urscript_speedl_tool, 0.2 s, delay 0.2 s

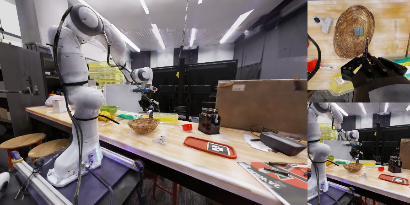R -71 182 802, -6 99 -14, -86 2 51, 16. Camera 306, 0 13 99, 100 -1 0

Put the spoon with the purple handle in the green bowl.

speedl(in_tool([0.001, 0.144, -0.009, 0.00, 0.06, 0.02]), a=5)
rq_move(254)
